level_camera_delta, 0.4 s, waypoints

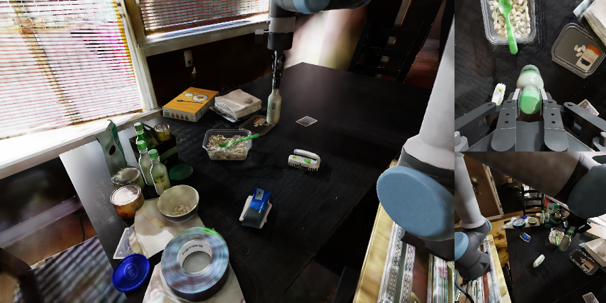R 159 274 755, 0 100 -1, 13 1 99, 23. Camera 542, -2 60 80, 100 4 0

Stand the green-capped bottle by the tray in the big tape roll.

R408512318501466501477
